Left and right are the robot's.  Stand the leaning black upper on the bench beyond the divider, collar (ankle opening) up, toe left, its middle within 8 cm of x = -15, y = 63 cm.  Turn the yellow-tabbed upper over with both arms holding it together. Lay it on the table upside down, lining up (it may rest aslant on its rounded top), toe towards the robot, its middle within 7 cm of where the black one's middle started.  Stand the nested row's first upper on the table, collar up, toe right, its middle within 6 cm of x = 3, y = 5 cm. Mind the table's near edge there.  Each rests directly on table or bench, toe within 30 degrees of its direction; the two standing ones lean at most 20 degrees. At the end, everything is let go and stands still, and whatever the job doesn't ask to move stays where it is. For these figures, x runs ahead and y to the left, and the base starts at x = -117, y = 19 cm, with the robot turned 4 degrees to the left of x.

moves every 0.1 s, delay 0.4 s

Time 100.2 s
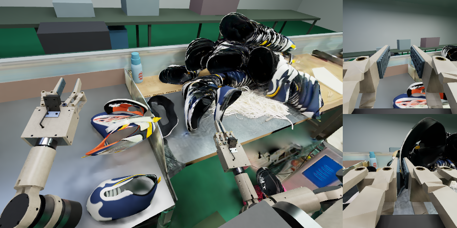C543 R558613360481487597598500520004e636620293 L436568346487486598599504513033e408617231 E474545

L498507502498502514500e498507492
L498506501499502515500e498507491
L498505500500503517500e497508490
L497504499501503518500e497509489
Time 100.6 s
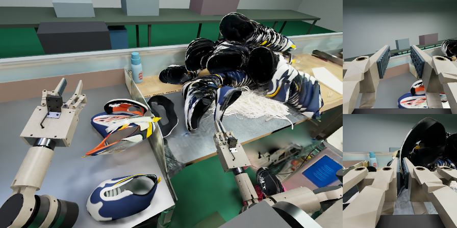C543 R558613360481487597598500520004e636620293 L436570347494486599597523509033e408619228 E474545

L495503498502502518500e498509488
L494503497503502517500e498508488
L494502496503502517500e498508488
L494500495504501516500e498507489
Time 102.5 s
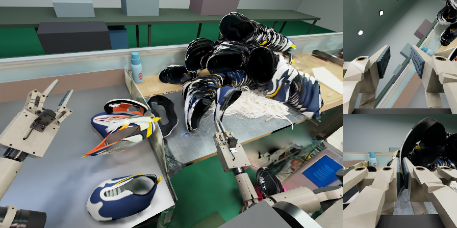C543 R558613360481487597598500520004e636620293 L431570343511477597560579512033e405627216 E474545

L498508498505498518500e500504491
L498509496507498520500e500505490
L497511494507498521500e500505488
L497512493507498522500e500505488
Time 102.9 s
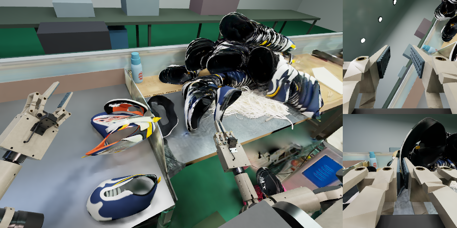C543 R558613360481487597598500520004e636620293 L431572342516475596544588516033e405629214 E474545

L497512492509498523500e500505488
L497511491509497521500e501505488
L497512490508496520500e501504488
L497511490509497520500e500504489
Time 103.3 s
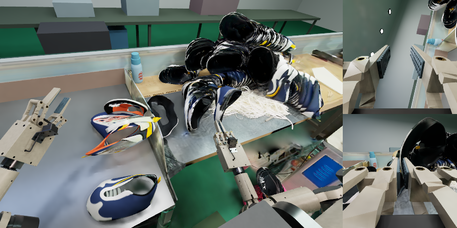C543 R558613360481487597598500520004e636620293 L430577340522470593512595528033e405631209 E474545

L497510490508497518500e500503490
L497510490507497515500e501503491
L498508492506498512500e501502493
L499506494504498508500e500502495
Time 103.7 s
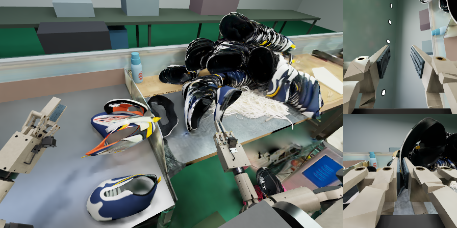C543 R558613360481487597598500520004e636620293 L428581335529465589476588542033e406633204 E474545

L500504496502499505500e500501497
L501502499e500500499
hold
hold
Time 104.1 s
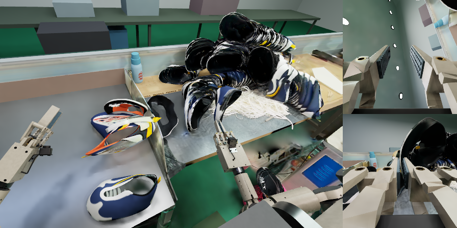C543 R558613360481487597598500520004e636620293 L427584332531462587462579548033e406634201 E474545

hold
hold
R498498501500499501497e500500500
R490492504501497504497e497501501
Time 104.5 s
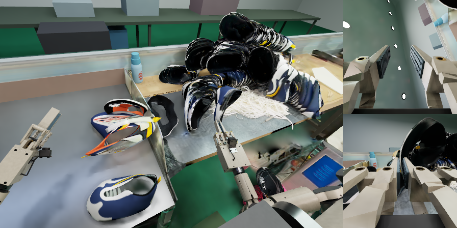C543 R558613360481487597598500520004e636620293 L427584331532463587460578548033e406634200 E474545

R482485508502495508497e493503502
R475478511503493511497e489505503
R470471513503492513497e486506504
R467465514503491515497e483506505
R465460515504489516497e482506505
R466458515504488515497e482506505
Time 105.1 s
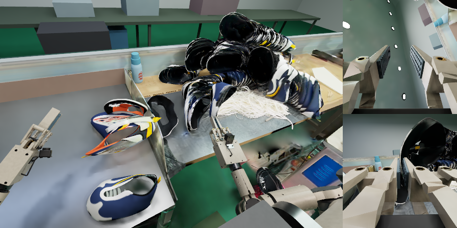C543 R549607363474482595595510528004e633621294 L427584331532463587460578548033e406634200 E474545

R468457514503488515497e480506505
R471456512502487515497e479506505
R475458511502487514497e480505505
R478462511501488512497e479504505
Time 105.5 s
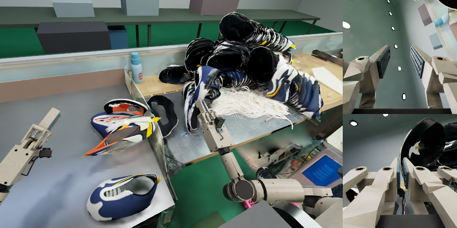C543 R533590369464470588584530545004e625624296 L427584331532463587460578548033e406634200 E474545

R481466509500489511497e480504504
R485470507500490510497e481503504
R488475506499491507497e484502503
R491481505499493506497e487502502
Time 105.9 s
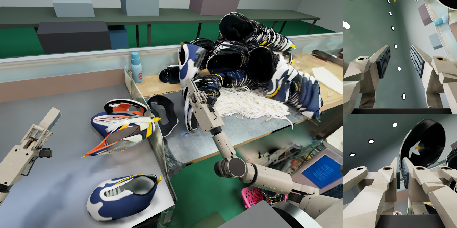C543 R521571374454459579565545562004e617626298 L427584331532463587460578548033e406634200 E474545

R494487504499495505497e490501502
R497493503499497502497e495500501
R500497501e499500500
hold
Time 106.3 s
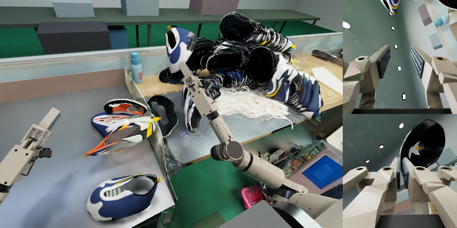C543 R514560377448454572548553570004e610627299 L427584331532463587460578548033e406634200 E474545

hold
hold
hold
R499501501499499501497e499500500
